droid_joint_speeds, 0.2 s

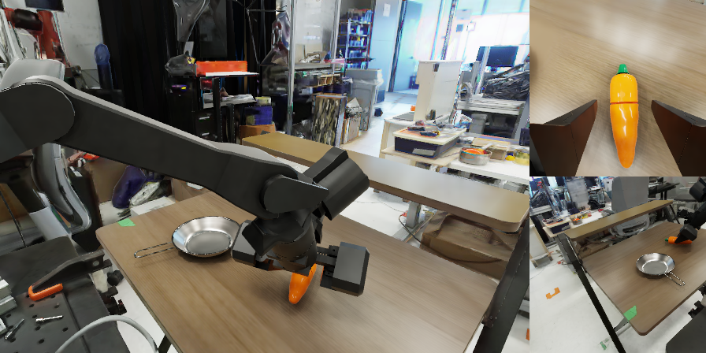R joints -12 146 118 -33 -23 -33, 594 -60 30, 52 29 -80, 46 -89 -2, 61. Camera 290 -321 349, 60 70 -37, 76 -65 0

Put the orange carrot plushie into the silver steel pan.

[0.00, 0.09, 0.01, 0.08, -0.01, 0.01, 0.34]
